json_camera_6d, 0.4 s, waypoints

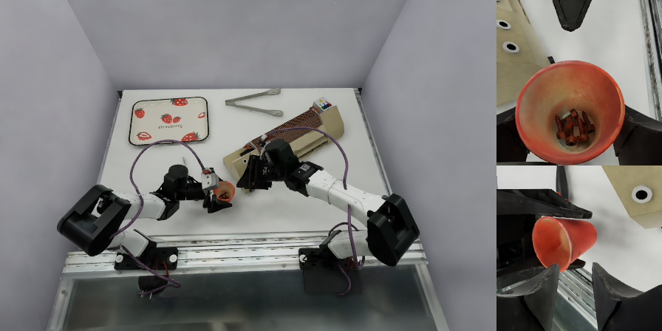R -16 61 903, -73 5 68, 68 16 71, 33. L -70 103 947, 96 0 29, 16 85 -51, 65. Camera 958, 3 -50 -86
{"right": {"position": [-0.016, 0.061, 0.903], "rotation": [0.076, -0.985, 0.153, 0.680, 0.163, 0.715], "gripper": 0.033}, "left": {"position": [-0.070, 0.103, 0.947], "rotation": [0.249, -0.534, -0.808, 0.156, 0.846, -0.510], "gripper": 0.065}}

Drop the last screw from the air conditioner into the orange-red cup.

{"right": {"position": [0.079, -0.036, 0.940], "rotation": [0.059, -0.987, -0.149, 0.848, -0.029, 0.529], "gripper": 0.034}, "left": {"position": [-0.069, 0.101, 0.947], "rotation": [0.243, -0.527, -0.814, 0.157, 0.850, -0.503], "gripper": 0.040}}
